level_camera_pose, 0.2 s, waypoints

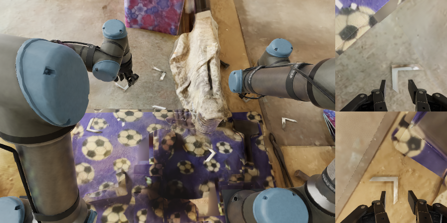R 426 838 523, 1 100 -1, -81 1 -58, 45. L -123 826 555, 1 100 3, -81 -1 58, 45. Camera 872, 7 89 44, 100 -8 0
R606710381501600499419501442045 L469706389501600503419499558045

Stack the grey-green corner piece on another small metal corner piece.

R606710381502600499418501443044 L470707389500600503417499556044
